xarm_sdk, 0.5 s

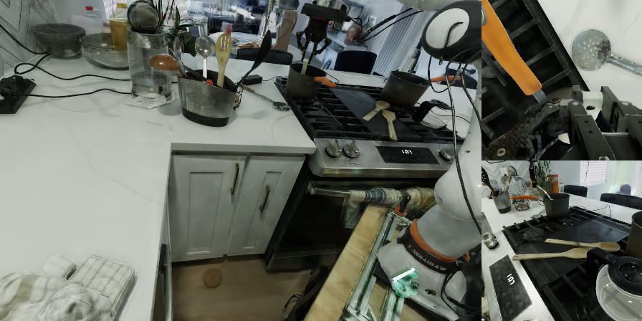R 620 -305 213, -2 8 -100, 95 30 0, 22. Camera 221 625 449, 43 -65 -63, -75 -64 15
arm.set_servo_cartesian([620.5, -305.4, 212.7, 179.7, -5.0, 107.7])
arm.set_gripper_position(218)

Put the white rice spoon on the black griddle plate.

arm.set_servo_cartesian([575.6, -336.0, 253.5, 178.9, 15.9, 105.0])
arm.set_gripper_position(0)
